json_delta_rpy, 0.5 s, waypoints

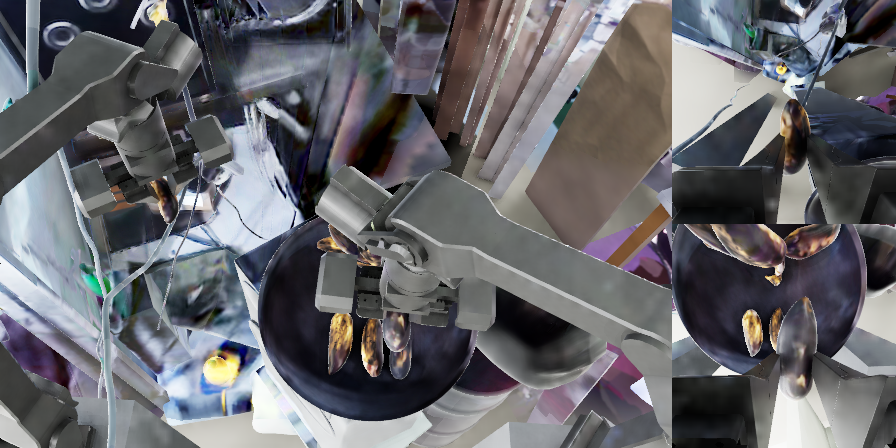R 163 -86 123, 2 3 -100, -6 -100 -3, 25. L 308 216 120, 3 6 -100, 53 -85 -4, 17. Camera -81 -28 810, 46 3 -89, 6 -100 0

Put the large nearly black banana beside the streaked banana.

{"right": {"position": {"x": -6.6, "y": -46.8, "z": -55.7}, "rotation": {"roll": 0.4, "pitch": -0.1, "yaw": 2.4}}, "left": {"position": {"x": 0.2, "y": 0.1, "z": -0.1}, "grip": 0.19}}
